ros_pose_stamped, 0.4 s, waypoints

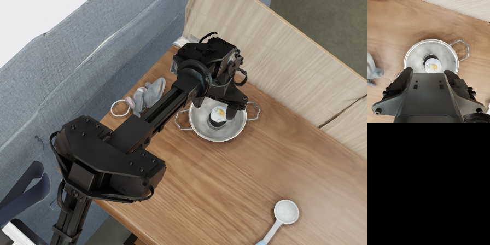R 430 50 65, 2 -1 -100, 28 -96 2, 50. Camera 110 -144 803, 32 26 -91, 63 -77 0
pose: {position: {x: 0.4298, y: 0.0498, z: 0.0653}, orientation: {x: 0.990, y: 0.142, z: 0.006, w: 0.008}}
gripper: {position: 0.0496}

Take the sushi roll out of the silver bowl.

pose: {position: {x: 0.4319, y: 0.0457, z: 0.0286}, orientation: {x: 0.989, y: 0.144, z: 0.004, w: 0.009}}
gripper: {position: 0.0485}
